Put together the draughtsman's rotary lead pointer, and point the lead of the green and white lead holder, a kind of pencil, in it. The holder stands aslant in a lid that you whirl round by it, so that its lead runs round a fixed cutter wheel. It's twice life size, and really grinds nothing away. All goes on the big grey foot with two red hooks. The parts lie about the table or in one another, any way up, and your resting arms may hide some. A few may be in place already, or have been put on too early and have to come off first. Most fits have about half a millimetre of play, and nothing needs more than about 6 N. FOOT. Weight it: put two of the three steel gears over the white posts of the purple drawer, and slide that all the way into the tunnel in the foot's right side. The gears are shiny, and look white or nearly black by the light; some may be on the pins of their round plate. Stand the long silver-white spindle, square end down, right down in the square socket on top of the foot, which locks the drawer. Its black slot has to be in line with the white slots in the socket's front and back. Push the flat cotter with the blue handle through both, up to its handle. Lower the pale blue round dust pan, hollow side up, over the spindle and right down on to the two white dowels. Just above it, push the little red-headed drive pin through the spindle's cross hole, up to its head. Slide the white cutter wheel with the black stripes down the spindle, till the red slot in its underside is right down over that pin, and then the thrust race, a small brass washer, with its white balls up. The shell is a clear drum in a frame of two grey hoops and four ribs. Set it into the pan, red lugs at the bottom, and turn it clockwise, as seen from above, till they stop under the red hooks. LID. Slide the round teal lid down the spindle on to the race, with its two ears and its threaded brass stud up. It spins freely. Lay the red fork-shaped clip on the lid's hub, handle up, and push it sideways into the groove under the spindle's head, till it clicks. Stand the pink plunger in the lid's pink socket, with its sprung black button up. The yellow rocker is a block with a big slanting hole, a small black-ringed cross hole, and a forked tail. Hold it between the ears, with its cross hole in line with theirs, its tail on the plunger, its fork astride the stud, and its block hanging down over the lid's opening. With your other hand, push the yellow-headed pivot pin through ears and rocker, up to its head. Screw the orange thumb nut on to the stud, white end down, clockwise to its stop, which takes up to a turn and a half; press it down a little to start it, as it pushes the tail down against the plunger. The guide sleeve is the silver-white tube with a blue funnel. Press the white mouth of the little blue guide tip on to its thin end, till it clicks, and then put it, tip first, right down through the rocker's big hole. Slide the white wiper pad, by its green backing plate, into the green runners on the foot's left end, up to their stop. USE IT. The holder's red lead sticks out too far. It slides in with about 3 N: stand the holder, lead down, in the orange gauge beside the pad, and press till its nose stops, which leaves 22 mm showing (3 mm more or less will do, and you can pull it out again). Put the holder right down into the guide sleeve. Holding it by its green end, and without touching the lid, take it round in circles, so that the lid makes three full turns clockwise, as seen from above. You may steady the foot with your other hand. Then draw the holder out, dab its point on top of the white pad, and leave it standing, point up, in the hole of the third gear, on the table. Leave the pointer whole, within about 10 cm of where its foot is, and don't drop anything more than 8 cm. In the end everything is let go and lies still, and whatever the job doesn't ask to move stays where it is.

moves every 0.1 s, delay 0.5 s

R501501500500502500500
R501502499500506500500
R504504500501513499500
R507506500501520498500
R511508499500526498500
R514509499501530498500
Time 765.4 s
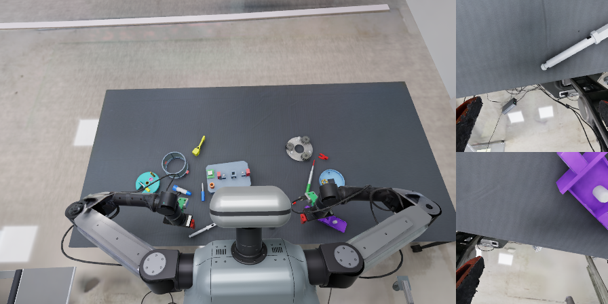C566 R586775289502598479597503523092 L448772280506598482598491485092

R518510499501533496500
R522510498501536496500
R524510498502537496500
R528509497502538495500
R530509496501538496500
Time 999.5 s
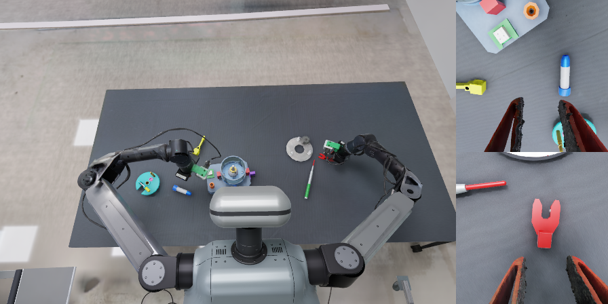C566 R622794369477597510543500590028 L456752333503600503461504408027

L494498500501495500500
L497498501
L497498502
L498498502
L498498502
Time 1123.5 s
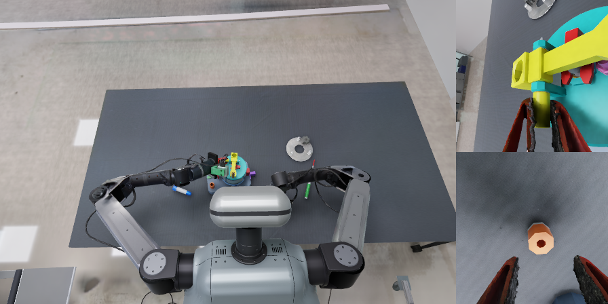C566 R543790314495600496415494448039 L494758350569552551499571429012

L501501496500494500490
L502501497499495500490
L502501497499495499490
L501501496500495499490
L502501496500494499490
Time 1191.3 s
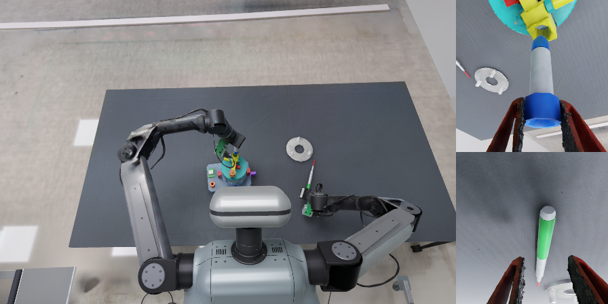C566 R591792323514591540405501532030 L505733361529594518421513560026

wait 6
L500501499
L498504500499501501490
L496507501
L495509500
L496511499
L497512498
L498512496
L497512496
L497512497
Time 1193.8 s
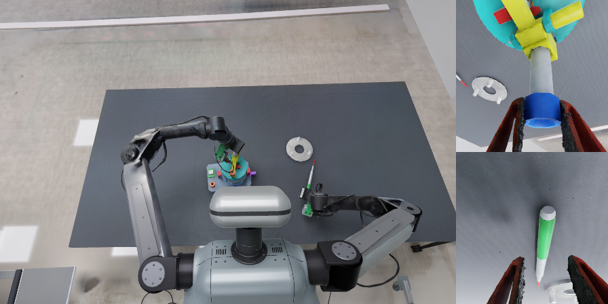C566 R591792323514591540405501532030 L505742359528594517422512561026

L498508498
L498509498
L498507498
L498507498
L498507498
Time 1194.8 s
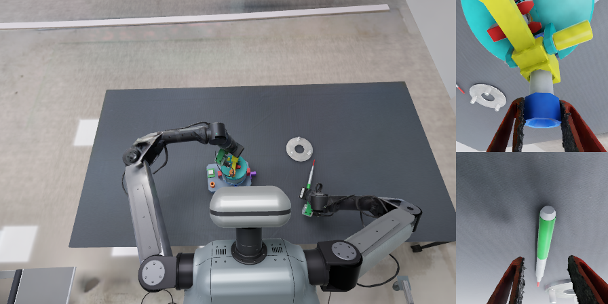C566 R591792323514591540405501532030 L505749358528594517422512561026

L498506498
L498505498
L498504499
L498504499
L498505498
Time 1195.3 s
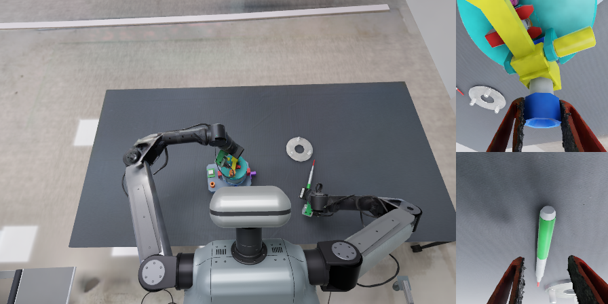C566 R591792323514591540405501532030 L505751357528594517422512561026

L498505498
L498505498
L498505498
L498505498
L498505498
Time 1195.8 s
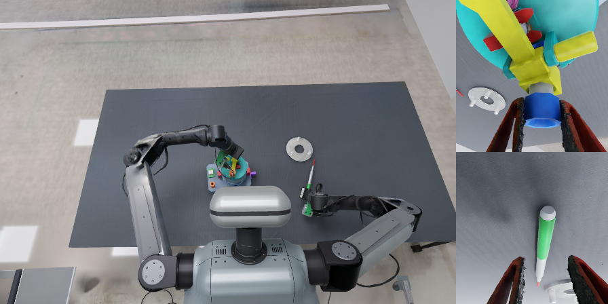C566 R591792323514591540405501532030 L504752357528594517422512561026

L498504499
L498503499
L498502499
L499502499
L499502499
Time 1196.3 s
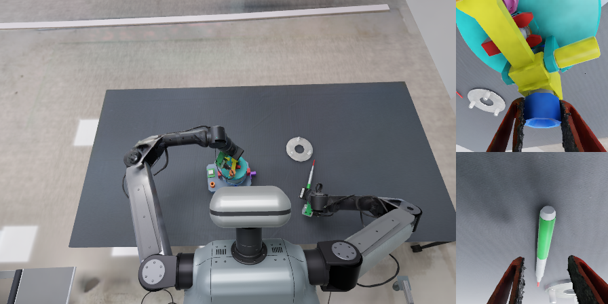C566 R591792323514591540405501532030 L504753357528594517422512561026

L499502499
hold
hold
hold
L500501499500500500514
L500501500500500500512
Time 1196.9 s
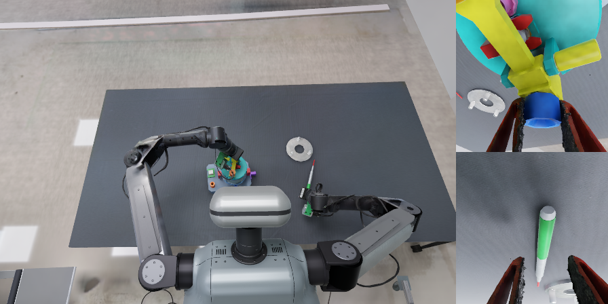C566 R591792323514591540405501532030 L504754356528594517422512561026

L499501500500500500509
hold
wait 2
L498490498
L495480496
L493469497
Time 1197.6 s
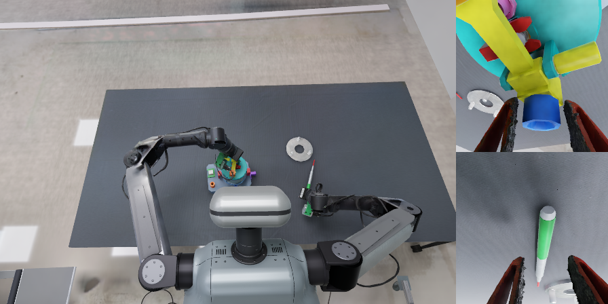C566 R591792323514591540405501532030 L504754356528594517422512561036

L492464499
L495478500
L498493500
L499502498
L499501498
hold
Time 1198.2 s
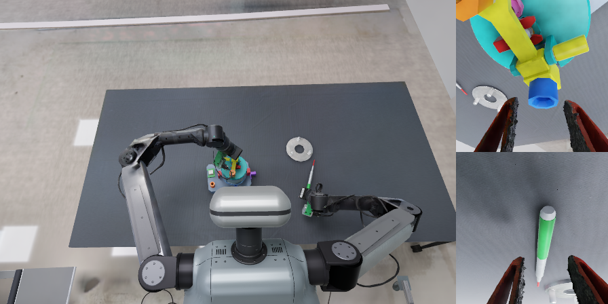C566 R591792323514591540405501532030 L503748355529594517422513561036

L495503499499499499500
L483511499497498497500
L467522499494496493500
L450531497491493490500
L436537493491491488500
L427539488492488487500
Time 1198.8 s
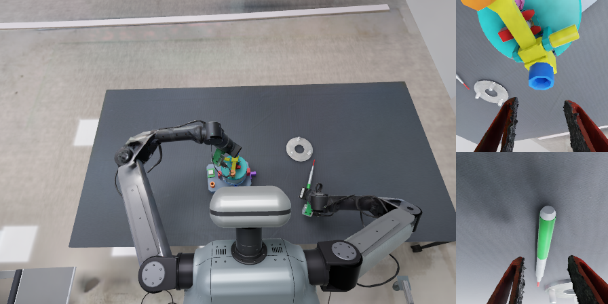C566 R591792323514591540405501532030 L502742355529594518422512561036

L422538482493486488500
L421534477494485490500
L426529474496486492500
L436523474498487495500
L450515478499489497500
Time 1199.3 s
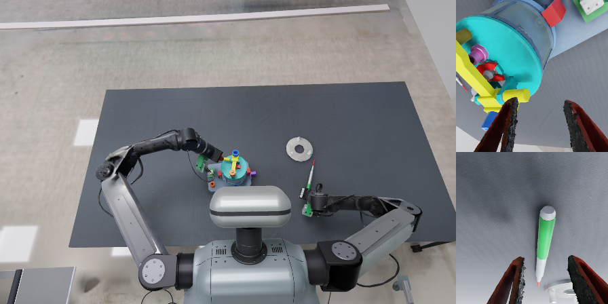C566 R591792323514591540405501532030 L486753352541591510421529555036

L468508487500493498500
L486502495500497499500
L498499499
L502499500
L502499501
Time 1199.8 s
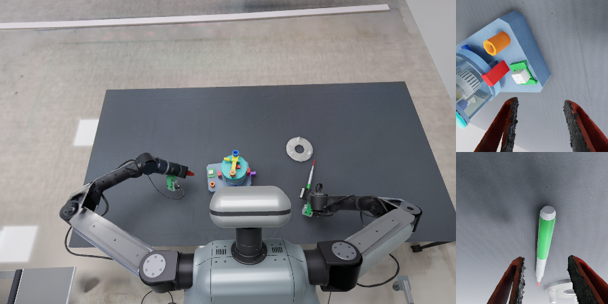C566 R591792323514591540405501532030 L453770339553583513419547534036

L502499501
hold
R500505503501500499500
R500510506502499499500
R499514506502499499500
R498516505502499500500
R497511502
R499511502501500500500
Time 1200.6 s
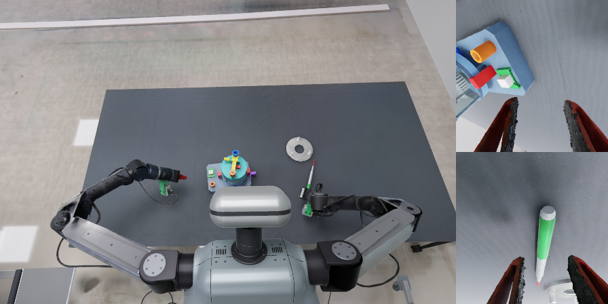C566 R591792323514590540405501532030 L444772335554583516417548529036

R500513505502500499500
R499513504
R497508501
R497503501
R498501501501499500470
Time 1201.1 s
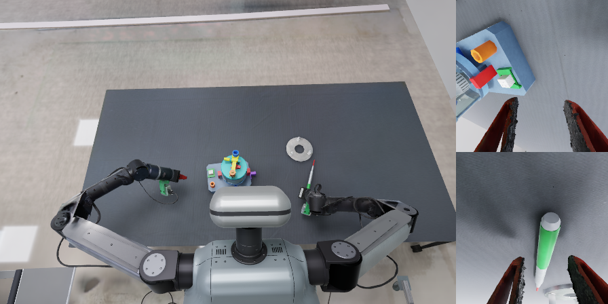C566 R591797326515589544405501531030 L444772335554583516417548529036

R498501501501499500470
R498501499500500500484
R499501499500500501487
R499500500500500500487
R500500500500500500487
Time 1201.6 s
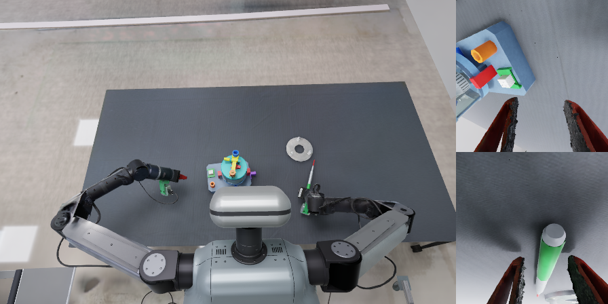C566 R592800327516588545405501531030 L444772335554583516417548529036

R500491500
R500481500
R501469500496500501490
R503460504494500502490
R505468510
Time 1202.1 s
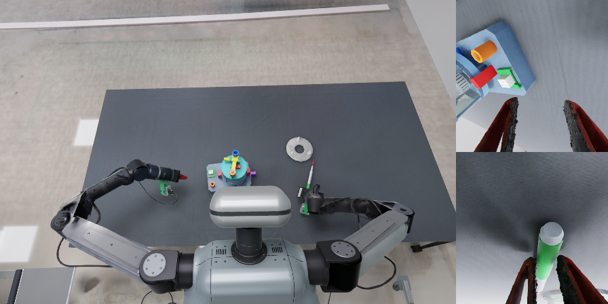C566 R591800327516587546405501531013 L444772335554583516417548529036

R506482512
R504493506
R502497501
R502498500
R502498500
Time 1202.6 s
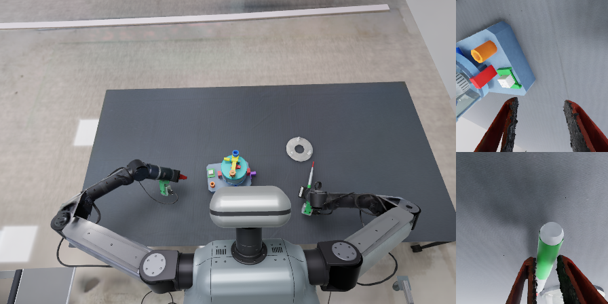C566 R590791325513592538405501530013 L444772335554583516417548529036

R502498500
hold
hold
hold
hold
hold
